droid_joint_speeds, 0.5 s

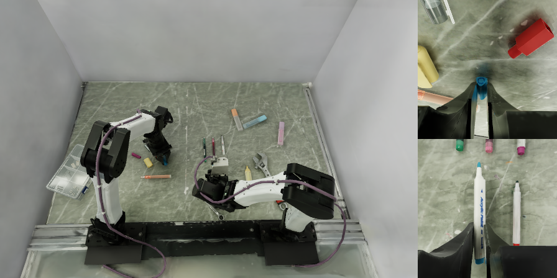R joints 72 94 39 -10 47 57, 192 -48 34, 79 5 -61, 6 -100 -1, 12. L joints -21 114 74 -51 -1 -53, 296 161 17, -1 1 -100, 53 -85 -1, 11. Camera -179 18 968, 52 -4 -85, -3 -100 3

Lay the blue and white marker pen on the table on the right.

[0.00, 0.07, -0.03, 0.09, 0.00, 0.01, 1.00, 0.00, 0.00, 0.00, 0.00, 0.00, 0.00, 1.00]
